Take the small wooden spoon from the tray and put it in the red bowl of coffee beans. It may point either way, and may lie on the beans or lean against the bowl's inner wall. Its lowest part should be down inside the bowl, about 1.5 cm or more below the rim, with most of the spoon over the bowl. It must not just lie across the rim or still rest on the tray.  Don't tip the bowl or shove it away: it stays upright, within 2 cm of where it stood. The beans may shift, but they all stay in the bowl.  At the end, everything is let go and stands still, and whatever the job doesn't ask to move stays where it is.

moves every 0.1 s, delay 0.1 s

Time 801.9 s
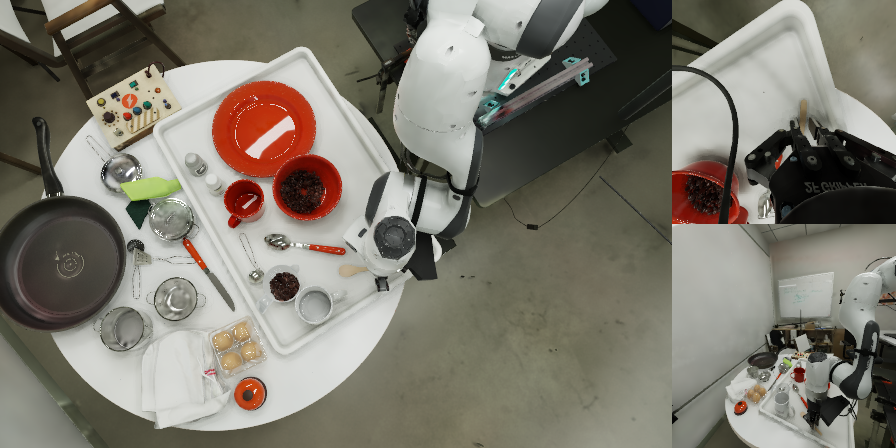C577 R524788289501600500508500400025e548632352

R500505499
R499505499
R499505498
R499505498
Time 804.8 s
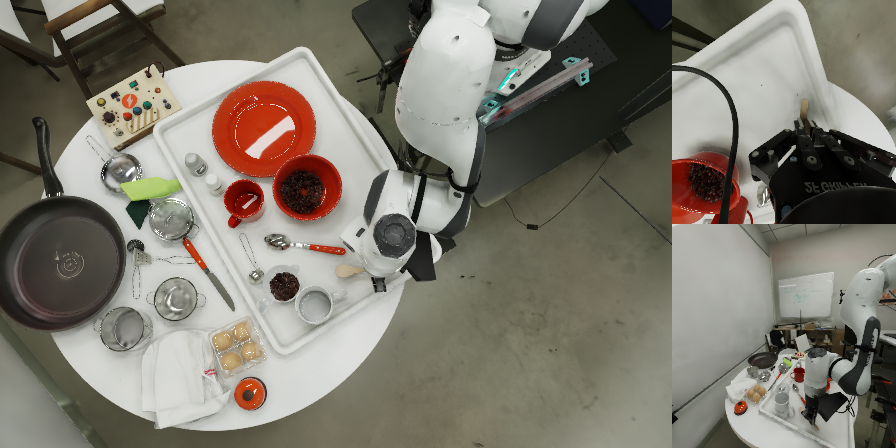C577 R522782287498600498508498400010e550628354

R505457520502499497490
R506464519502499497490
R507473517502499497490
R508480514502498497490
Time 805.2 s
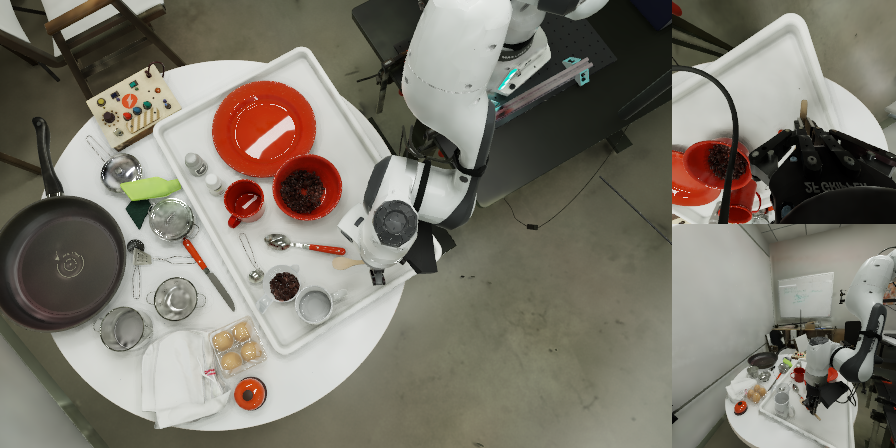C577 R520773289498600498507499400010e552622360

R508485511502498497490
R508488509502498497490
R508489508501498497490
R507490508501498497490
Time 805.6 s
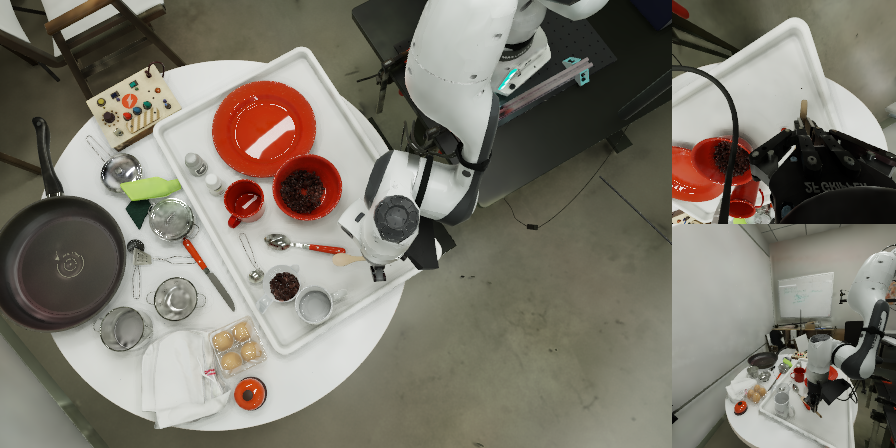C577 R520770291498600499507499400010e553619362

R507490507501498497490
R505490506
R503492504
R502496502
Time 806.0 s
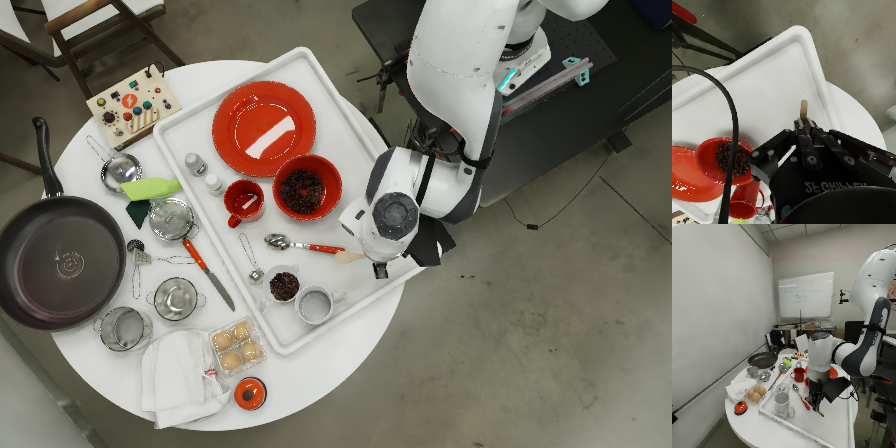C577 R522768293500600500509500400010e554618364

hold
hold
R500503499
R499502499
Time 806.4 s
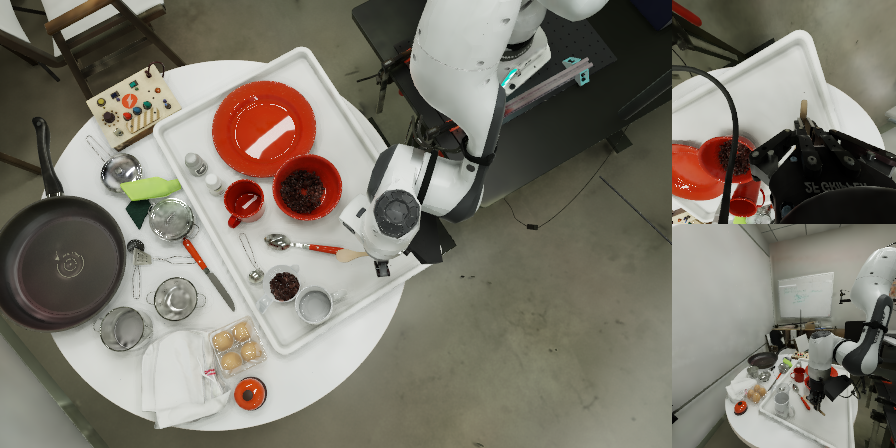C577 R522767293500600500509500400010e554617365

R499502498
R499502498
R499502498
R499502498
R499502498
R499502498
R499502498
R499502498
R499502498
R499502498
R499501498
R499501498
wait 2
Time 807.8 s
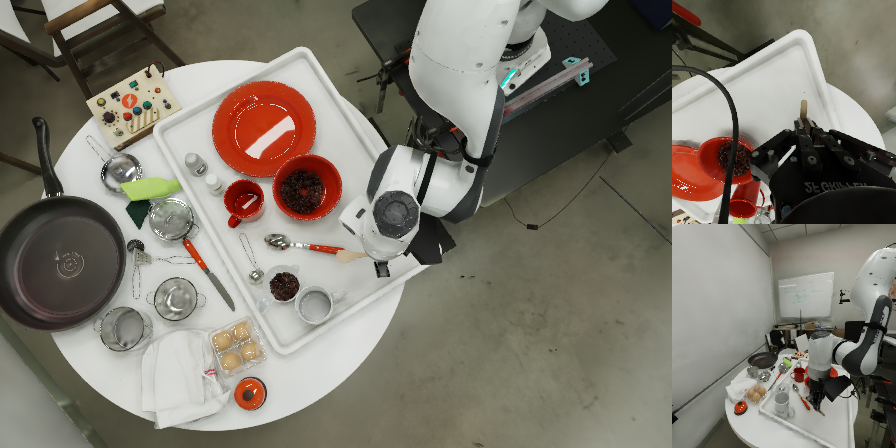C577 R522768293500600500509500400010e554617364

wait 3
R494499508
R488498515500501502490
R479497526500500504490
R473496535500500505490
R476494536499499505490
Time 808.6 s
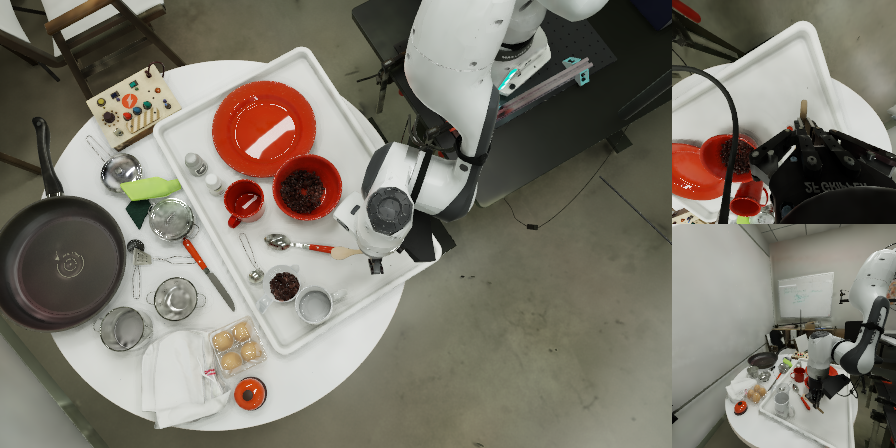C577 R518768296499600500507500400010e553617365

R475492540499498506490
R475490542500497507490
R474489545500497507490
R483489535500497506490
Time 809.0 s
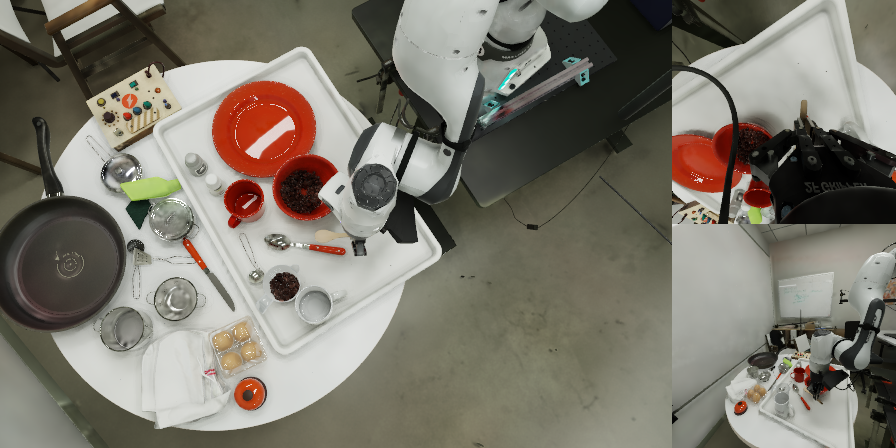C577 R511769304496600500506500400010e552617367

R482490535499497505490
R481491536499497506490
R476493541499497506490
R483493534500497505490
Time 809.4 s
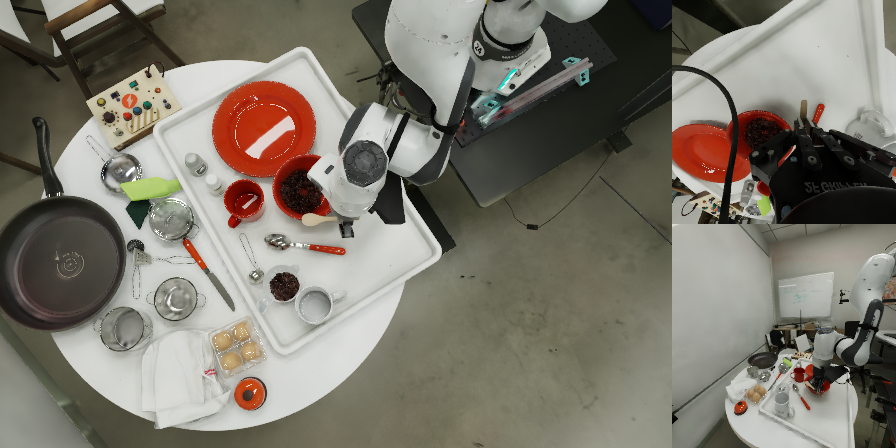C577 R502769315491600499507500400010e551615370

R483495534500497505490
R482497534500497506490
R478500538499497506490
R485499530500498505490
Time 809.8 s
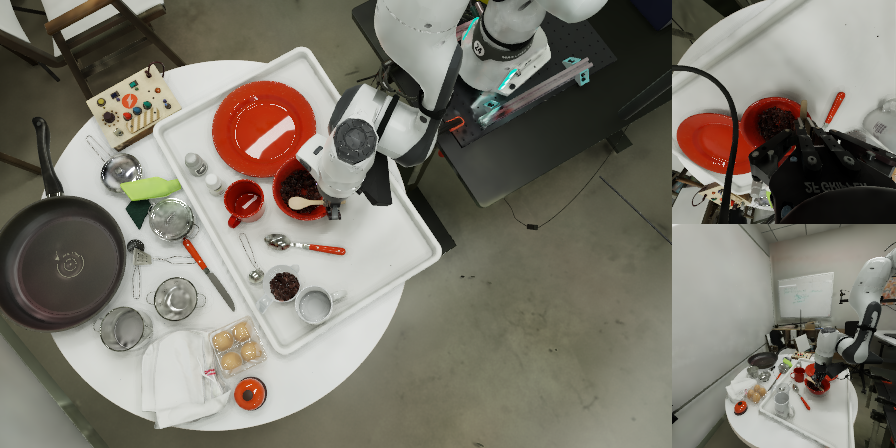C577 R495769324486599499507500400010e550615372

R489508525500498503490
R492515519500497502490
R493519516500497502490
R495516512500497502490
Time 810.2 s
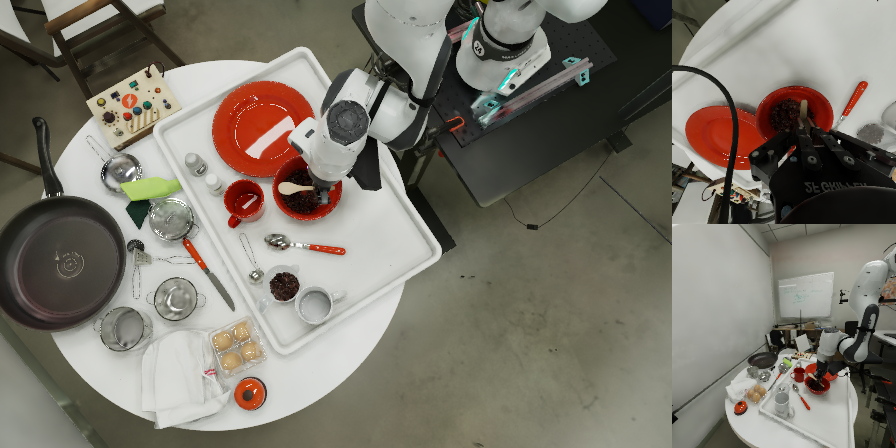C577 R489771332483599499506500400010e548616373

R497517507500497501490
R499516502500497501490
R499515500500497501490
R498514499500497501490
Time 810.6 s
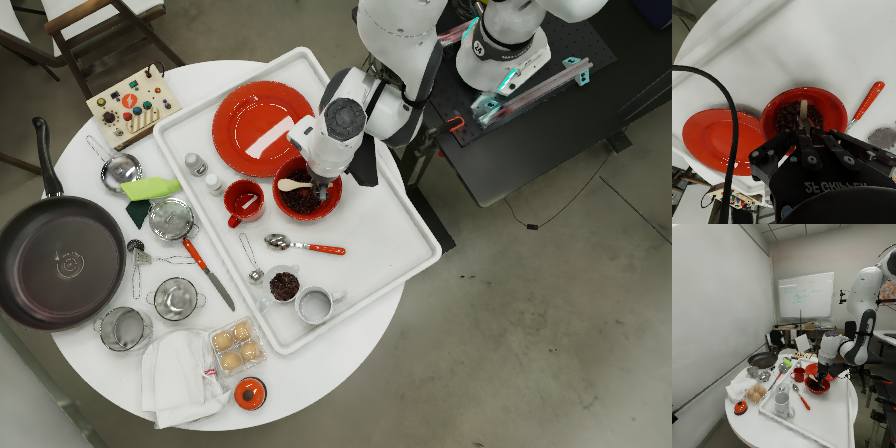C577 R489776335483599499506500400010e545619371

R498510499500497501490
R498509499
R499508499
R499509499
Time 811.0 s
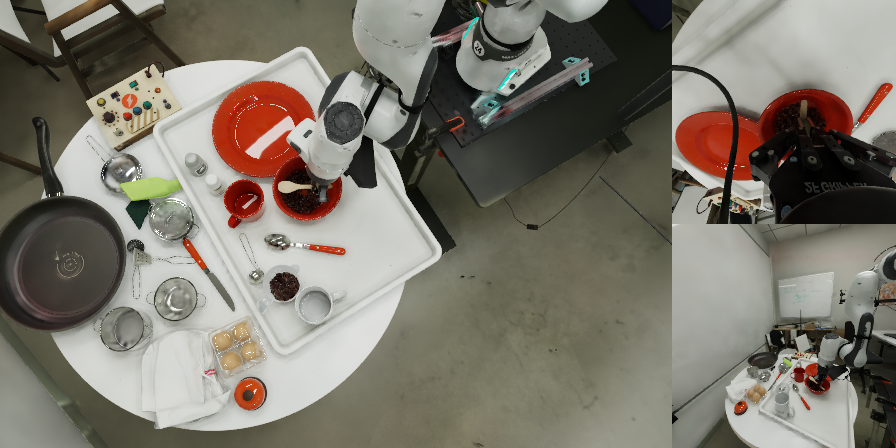C577 R488780335483599499507500400010e543622369

R500507499
R500506499
R500505499
R500503499
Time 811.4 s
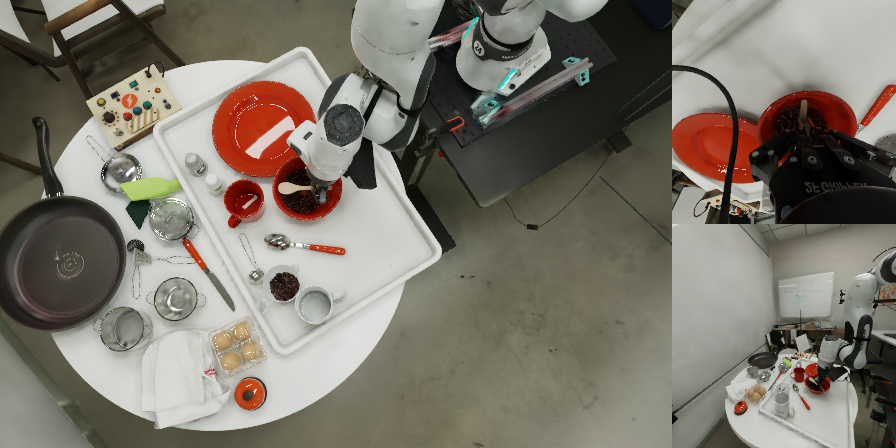C577 R488782335483599499507500400010e543623367

R500502499
hold
hold
hold
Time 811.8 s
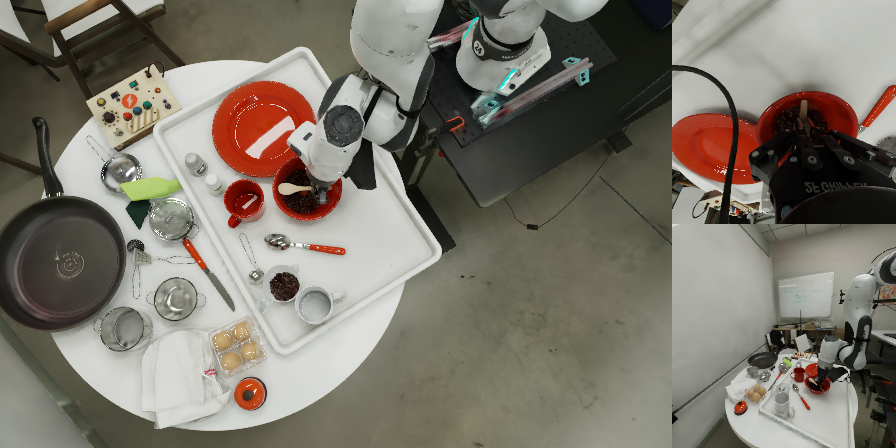C577 R488783335483599499508500400010e542624367

hold
hold
hold
R501500500500501501518
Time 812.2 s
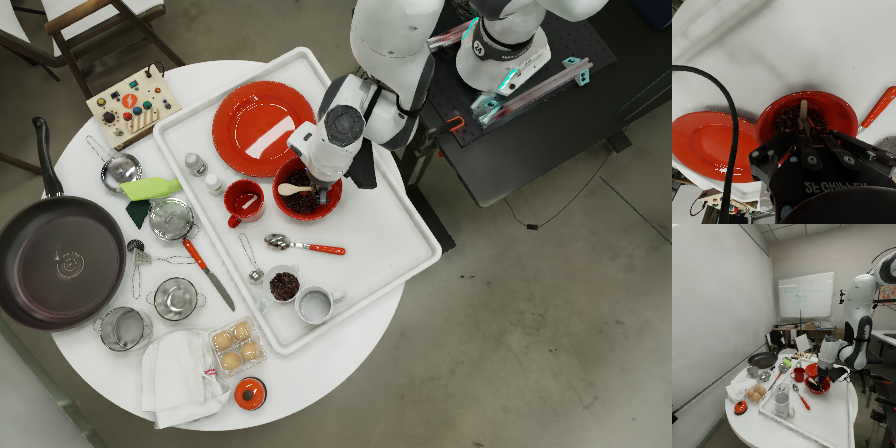C577 R488783335482598499510500400010e542624366

R501499500500501500518
R501499500500501500518
R501498500500500500509
R502494501
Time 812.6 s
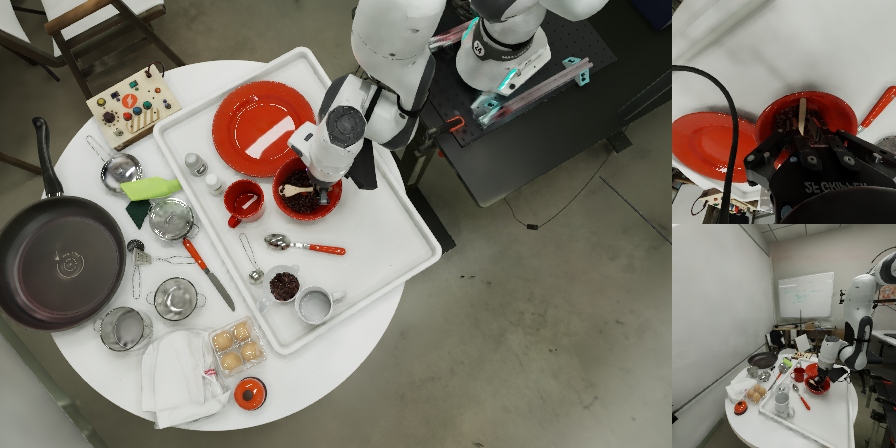C577 R488783335482598499509500400028e543624366

R503490501
R505479501
R506468501
R510456502500500500511
R514448505501500499511
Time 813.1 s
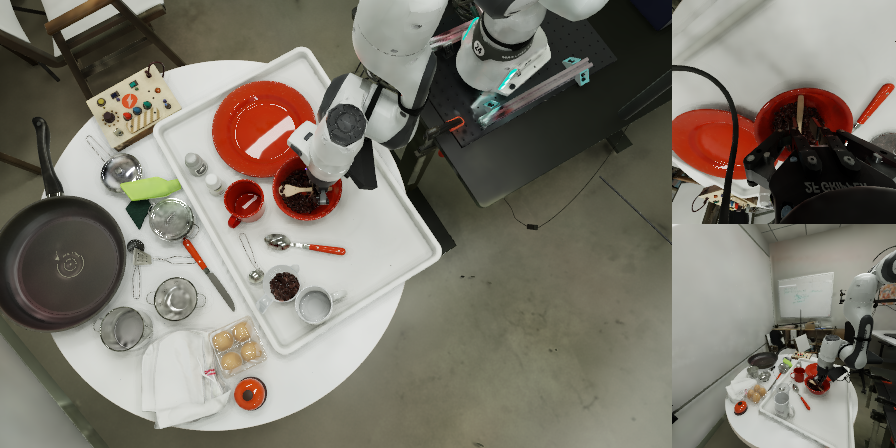C577 R488780334481598498509499400030e544622367

R516446507501500498521
R516448509502500498513
R514456511502500498519
R513465512502499498510
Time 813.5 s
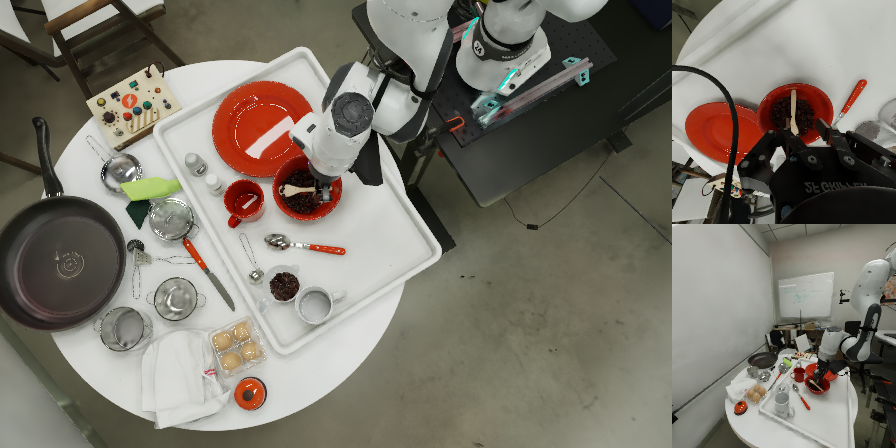C577 R489769333480598497508498400050e549615374

R513475511502499498508
R512482510502499498500
R510487509502499498500
R508490508502499498500
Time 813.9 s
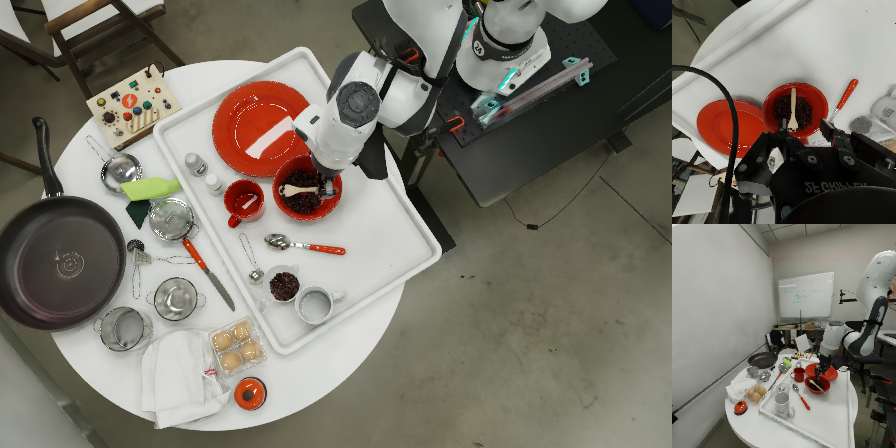C577 R491761334480598497508499400061e554610379

R507492508502499498500
R506493508502499498500
R506493507502499498500
R506493507502499498500
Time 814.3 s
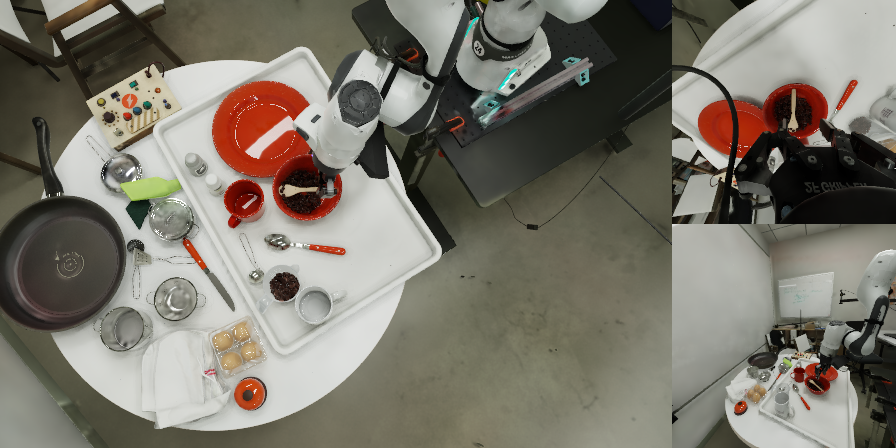C577 R491761334480598497508499400061e555609379

R505493506
R504494504
R502496503
hold
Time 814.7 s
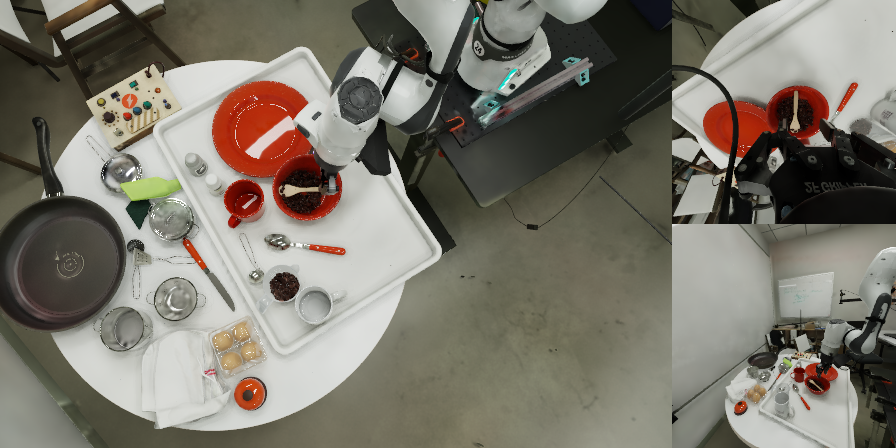C577 R493759335481598499508500400061e557608381

hold
R499502499
R499502499
R499502499
R499502499
R499502499
R499502499
R499502499
R499502499
R499502499
R499502499
R499502499
R499502498
R498501498
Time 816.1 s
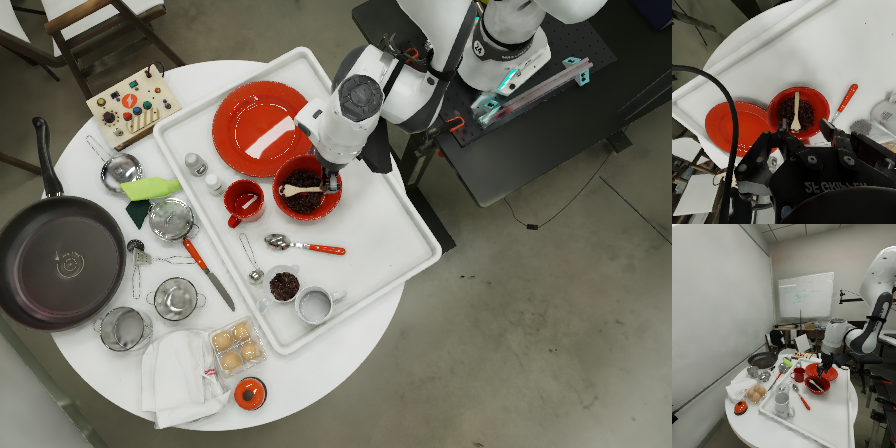C577 R493759336482598499509500400061e557607382

R498501498
R498500498
R499500498
hold
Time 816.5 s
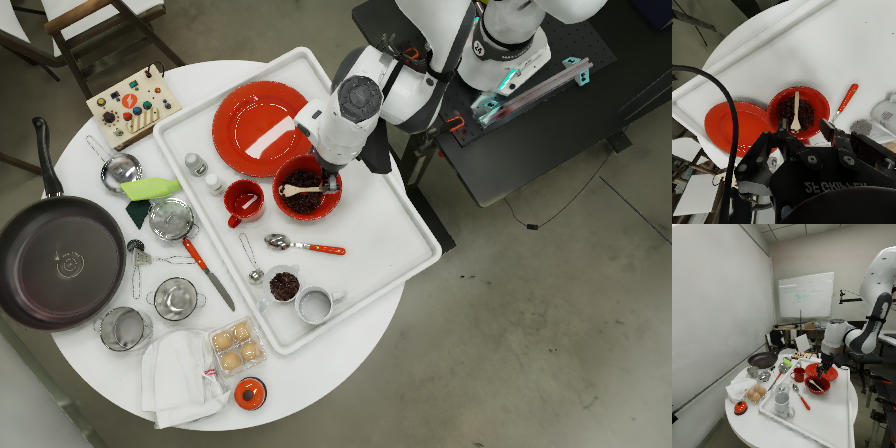C577 R493759336482598499509500400061e557607382

hold
hold
hold
hold
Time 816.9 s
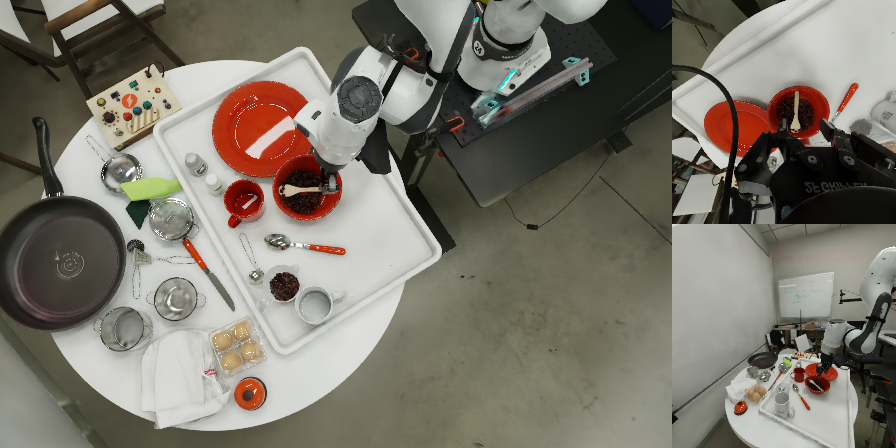C577 R493759336482598499509500400061e557608382

hold
hold
hold
hold
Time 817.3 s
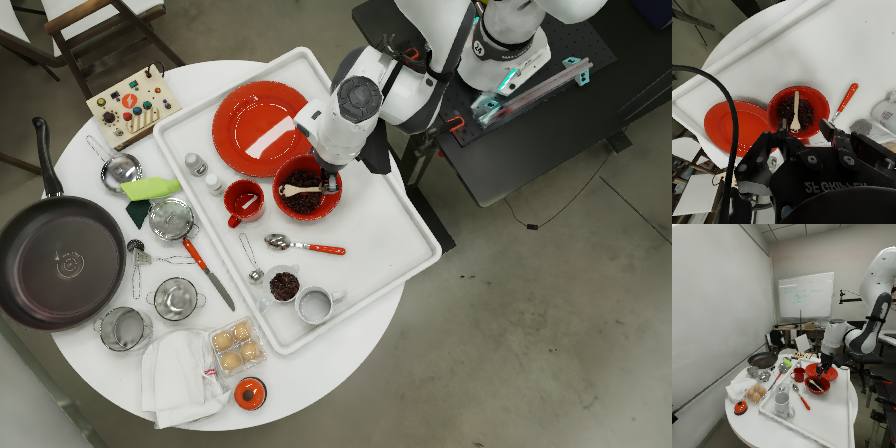C577 R493759336482598499509500400061e557608382

hold
hold
hold
hold
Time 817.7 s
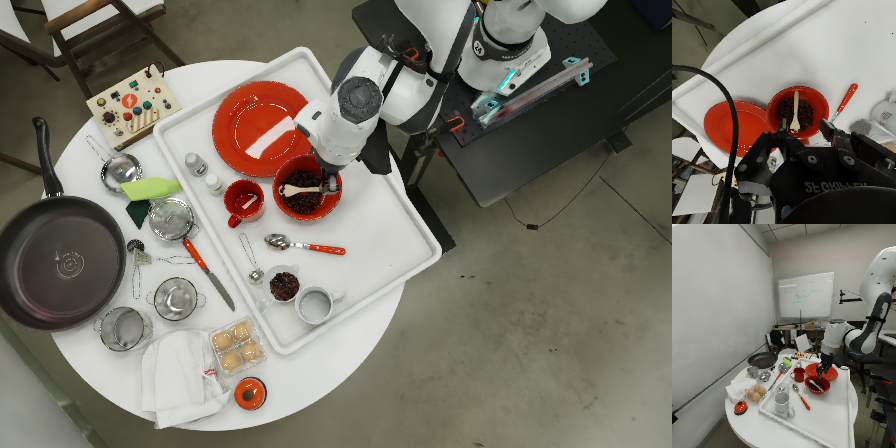C577 R493759335482598499509500400061e557608381

done
